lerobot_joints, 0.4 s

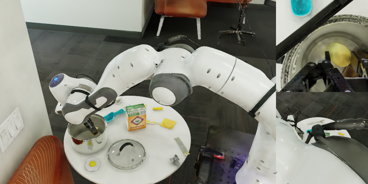R joints 1 69 -10 -62 -10 119 -51, 701 -124 63, -20 -29 -93, -80 60 -2, 41. Camera 188 701 973, 27 -76 -59, -94 -33 0
{"j1.pos": 1.4, "j2.pos": 69.4, "j3.pos": -9.9, "j4.pos": -61.9, "j5.pos": -10.1, "j6.pos": 119.4, "j7.pos": -51.0, "grip.pos": 46}

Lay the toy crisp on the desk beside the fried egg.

{"j1.pos": 8.9, "j2.pos": 51.4, "j3.pos": -10.5, "j4.pos": -79.3, "j5.pos": -2.1, "j6.pos": 111.9, "j7.pos": -26.1, "grip.pos": 1}
